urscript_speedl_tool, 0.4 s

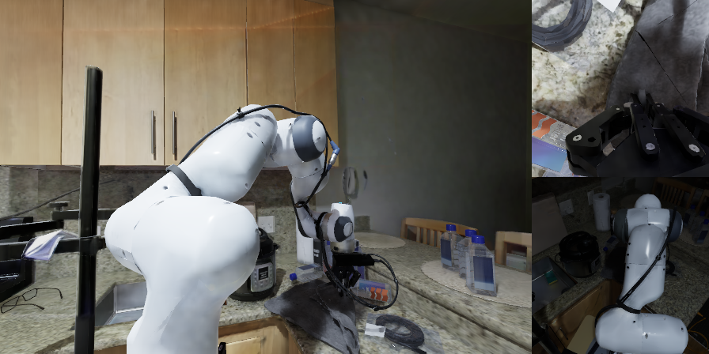R 285 420 824, 0 100 0, -100 0 0, 10. Camera 480, 0 -4 100, 100 2 0

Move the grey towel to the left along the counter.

speedl(in_tool([0.005, 0.001, -0.042, -0.01, 0.00, 0.00]), a=5)
rq_move(151)
